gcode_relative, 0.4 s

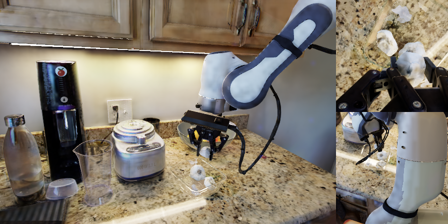R 536 304 130, 2 -1 -100, 79 61 1, 42. Camera 65 670 465, 87 -40 -30, -40 -91 5

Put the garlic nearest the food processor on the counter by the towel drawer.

G91 G1 X-7.4 Y-45.1 Z-2.7 A-0.1 B0.1 C0.2 S2.1
